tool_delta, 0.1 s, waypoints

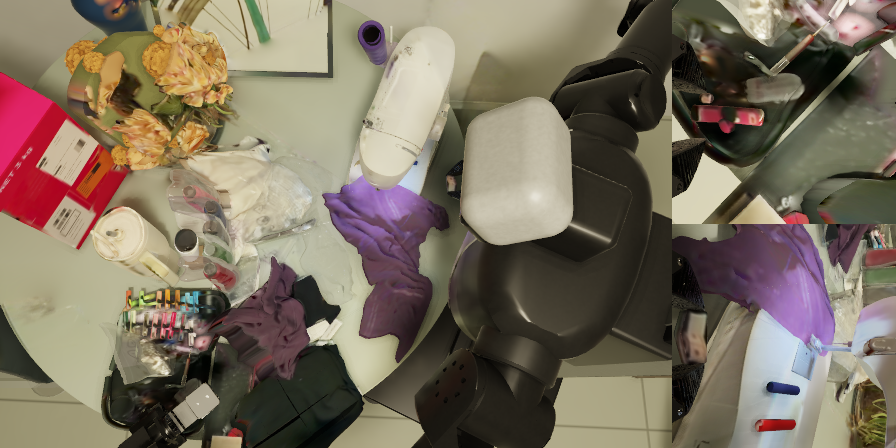R 270 1178 446, -86 52 0, -3 -5 100, 40. L -338 1165 -78, -12 99 8, 61 14 -78, 35. Camera 1258, 0 96 28, 100 0 0

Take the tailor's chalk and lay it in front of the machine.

R491503502500495502488 L493497503499499502501
